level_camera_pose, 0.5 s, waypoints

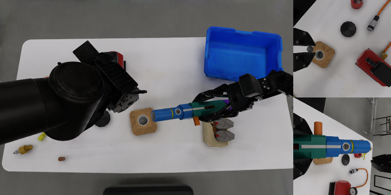R 162 647 137, -78 61 -16, -20 0 98, 46. L -73 594 143, -3 100 4, 75 0 67, 13. Camera 849, -1 96 27, 100 1 0
R540662284422561484480500598046 L482649286497600504575500567013

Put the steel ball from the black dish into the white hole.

R540662284422561484480500598035 L509631282500600502584499555000
